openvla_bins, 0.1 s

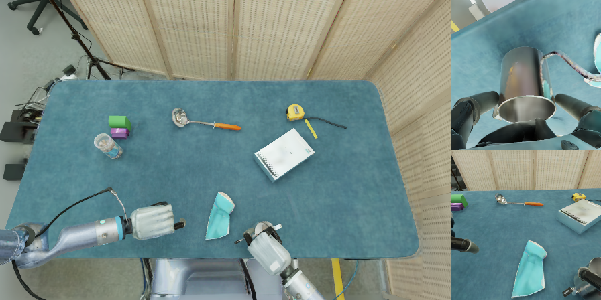R 116 266 745, 12 -8 99, -91 -40 8, 61, tips -7 89 120, -25 144 138, -26 77 91, -40 74 78, -56 68 70. L -180 209 718, -3 28 96, 100 -5 4, 88, tips -1 74 131, 12 156 140, 25 76 97, 36 77 77, 51 74 68. Camera 869, 1 -36 -93

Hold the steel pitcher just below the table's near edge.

129 129 130 128 128 128 42 128 128 128 128 128 128 128 128 128 128 128 128 128 128 128 128 128 128 128 128 128 252 128 128 128 128 128 128 128 128 128 128 128 128 128 128 128
